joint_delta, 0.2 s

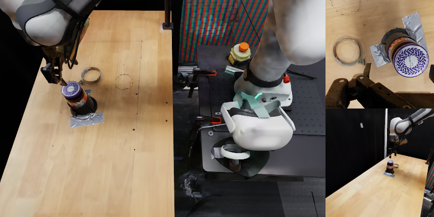R joints 3 28 3 -96 1 122 12, 660 79 180, -4 3 -100, 12 99 2, 88. Camera 320 480 745, 3 -46 -89, -100 -7 0

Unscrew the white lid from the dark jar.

R512495502494479511490501
